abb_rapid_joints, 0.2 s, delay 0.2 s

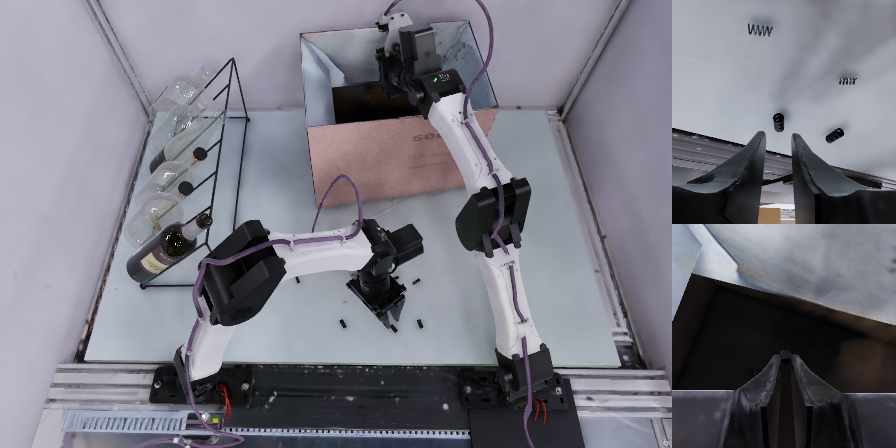R joints 21 143 152 -37 -3 -2, 617 -64 235, 81 36 -46, 41 -91 1, 8. L joints -61 118 84 -54 9 -99, 137 -70 30, -12 -12 -99, 61 -79 2, 19. Camera -183 9 954, 51 3 -86, 2 -100 -3
T_ROB_R: MoveAbsJ [21.0,143.1,152.2,-36.9,-3.0,-1.8], vmax, fine, tool0;
T_ROB_R: g_MoveTo 8.1;
T_ROB_L: MoveAbsJ [-60.7,118.0,83.7,-53.9,9.4,-98.5], vmax, fine, tool0;
T_ROB_L: g_MoveTo 19.4;

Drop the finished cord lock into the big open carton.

T_ROB_R: MoveAbsJ [20.3,145.8,150.9,-34.2,-0.9,0.0], vmax, fine, tool0;
T_ROB_R: g_MoveTo 3.1;
T_ROB_L: MoveAbsJ [-60.8,118.7,84.5,-54.6,10.8,-99.7], vmax, fine, tool0;
T_ROB_L: g_MoveTo 20.2;
